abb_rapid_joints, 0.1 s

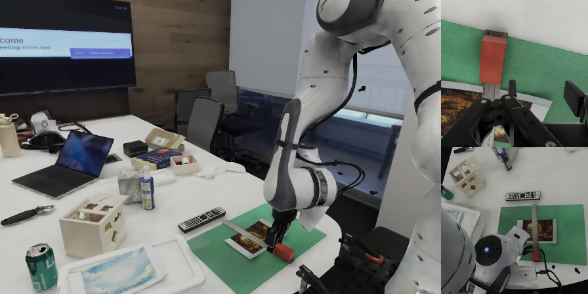R joints -18 39 13 -152 17 198 -38, 387 -36 82, 12 3 -99, -21 98 0, 56. Camera -35 570 662, 71 -62 -34, -65 -76 2
MoveAbsJ [-17.9,38.8,12.8,-152.3,16.9,197.8,-38.3], vmax, fine, tool0;
g_MoveTo 56.0;

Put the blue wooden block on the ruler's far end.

MoveAbsJ [-5.9,31.4,10.0,-156.7,21.2,193.1,-39.0], vmax, fine, tool0;
g_MoveTo 56.1;
